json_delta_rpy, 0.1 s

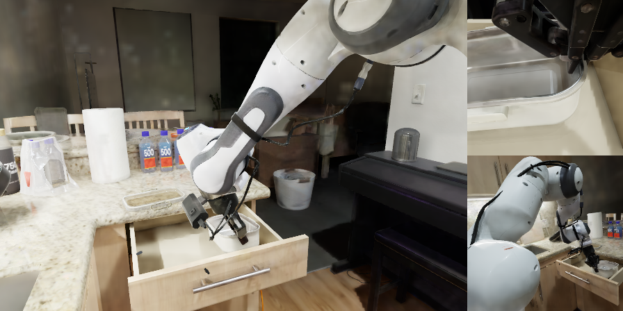R 619 95 -56, -5 -40 -91, -100 10 2, 5. Camera 1 427 358, 87 -43 -24, -45 -89 -1

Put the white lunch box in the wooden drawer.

{"arm": {"position": {"x": 1.6, "y": -0.3, "z": -4.8}, "rotation": {"roll": -0.2, "pitch": -0.6, "yaw": 0.1}, "grip": 0.01}}
